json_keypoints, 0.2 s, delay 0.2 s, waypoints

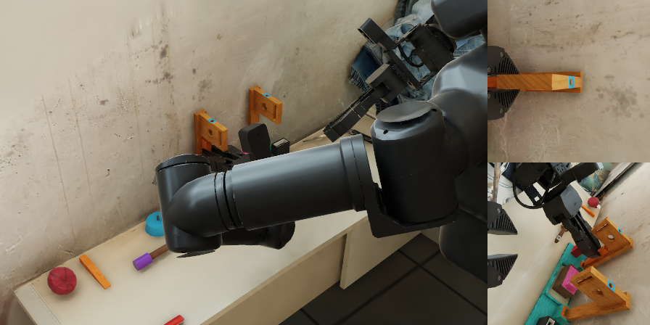R 359 -44 172, 25 73 -64, 65 -62 -45, 25. L 528 144 113, 96 1 -26, 1 -100 0, 14. Camera -318 775 904, 60 -51 -61, -65 -76 0
{"right": {"points": [328.9, -131.6, 248.7, 344.7, -30.2, 182.5, 374.2, -58.2, 162.3]}, "left": {"points": [411.9, 143.3, 144.7, 527.8, 127.2, 113.2, 527.6, 161.1, 113.2]}}

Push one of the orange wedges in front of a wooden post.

{"right": {"points": [329.3, -131.7, 248.7, 344.8, -30.0, 182.7, 374.7, -58.3, 162.2]}, "left": {"points": [415.3, 144.6, 143.6, 531.2, 136.0, 112.0, 531.0, 156.0, 112.1]}}
